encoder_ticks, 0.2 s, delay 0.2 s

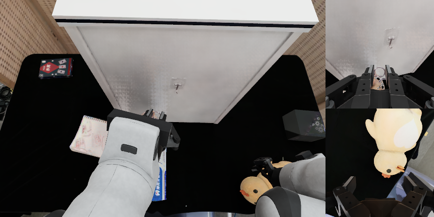R joints -7 -16 -6 -156 -2 140 4, 380 -328 163, -1 1 -100, -86 -51 0, 85. L joints 18 -36 -50 -149 -39 170 -36, 491 16 388, 75 -14 -65, -18 -98 0, 20. Camera 351 -9 800, 37 2 -93, 8 -100 1
1974,1871,1984,273,2028,3638,2091,85,2258,1644,1478,351,1604,3979,1635,20

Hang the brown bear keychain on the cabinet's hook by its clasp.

1942,1891,1962,286,2018,3653,2104,85,2452,1560,1286,424,1638,3958,1437,0
